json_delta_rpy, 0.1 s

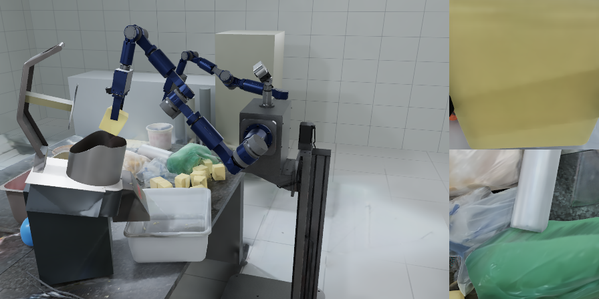R 743 -487 443, 42 -7 -90, -17 -99 0, 86. L 553 407 601, 20 17 -96, 36 -93 -9, 62. Base. Head 13 37. Camera -232 1670 985, 26 -90 -34, -96 -28 0

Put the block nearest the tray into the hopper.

{"right": {"position": {"x": -0.4, "y": -1.1, "z": -0.3}, "rotation": {"roll": -0.2, "pitch": 0.1, "yaw": -0.1}}, "left": {"position": {"x": 1.4, "y": 8.6, "z": 1.5}, "rotation": {"roll": 0.3, "pitch": -0.9, "yaw": 1.0}, "grip": 0.65}}
